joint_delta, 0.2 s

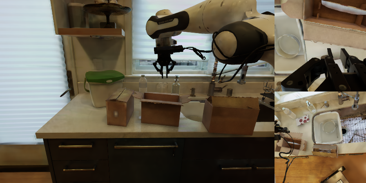R joints -3 30 -13 -61 1 92 23, 691 -159 252, -1 -11 -99, 60 80 -10, 23. Camera 53 462 434, 79 -53 -30, -55 -83 0

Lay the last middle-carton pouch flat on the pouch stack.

R532484465489550467838501
